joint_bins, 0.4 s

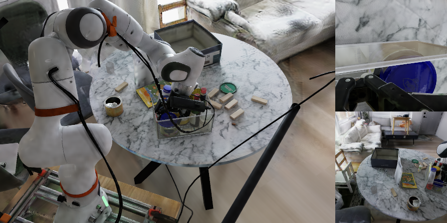R joints 32 29 -55 -127 34 118 -78, 419 -150 84, -28 23 -93, -45 83 34, 85. Camera -408 -471 1058, 65 25 -71, 36 -93 -1

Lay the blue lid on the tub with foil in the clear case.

138 114 116 127 116 121 136 255
